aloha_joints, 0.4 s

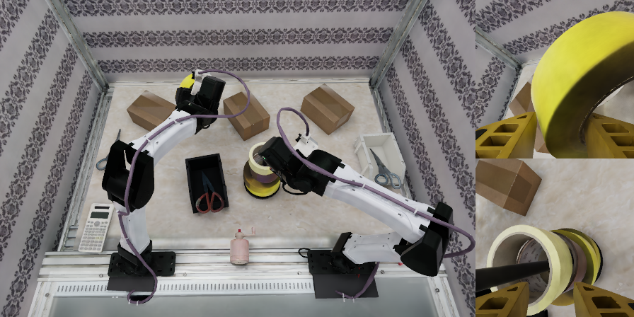R joints 53 72 66 -56 28 83, 239 -118 220, 64 5 -77, -46 -78 -43, 30. L joints -27 111 90 -22 -50 -2, 496 171 220, 79 44 -42, 21 -84 -50, 33. Camera -169 3 961, 49 1 -87, -1 -100 -1
[-0.468, 1.932, 1.575, -0.382, -0.874, -0.037, 0.36, 0.931, 1.248, 1.157, -0.975, 0.497, 1.451, 0.32]

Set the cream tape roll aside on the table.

[-0.439, 1.959, 1.527, -0.137, -0.969, 0.060, 0.00, 0.931, 1.248, 1.157, -0.975, 0.497, 1.449, 0.33]
